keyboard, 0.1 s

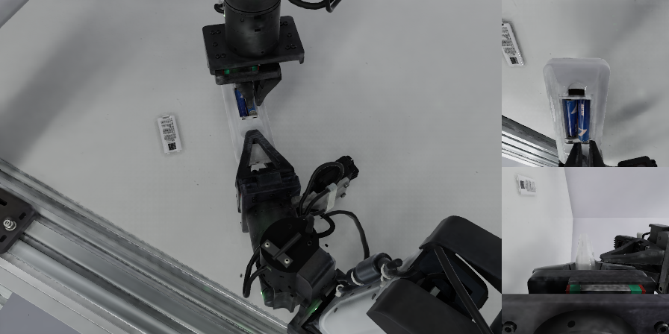R 9 607 355, -19 2 98, 0 -100 2, 22. L 6 571 405, 1 99 -14, 98 1 18, 5. Camera 703, 1 88 47, 100 -1 0

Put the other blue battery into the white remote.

R> x22
